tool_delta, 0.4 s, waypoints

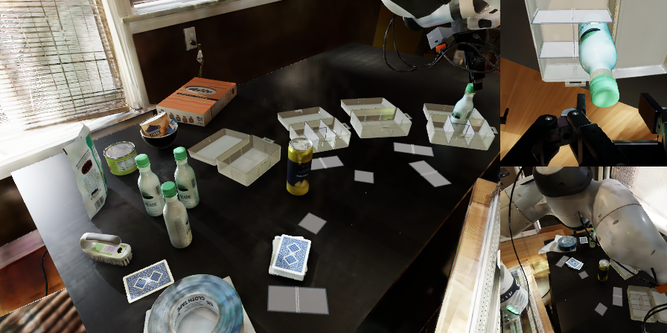R 650 377 880, 38 92 -10, 31 -3 95, 56. Camera 546, -2 60 80, 100 3 0

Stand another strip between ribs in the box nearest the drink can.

R531448449502512498499
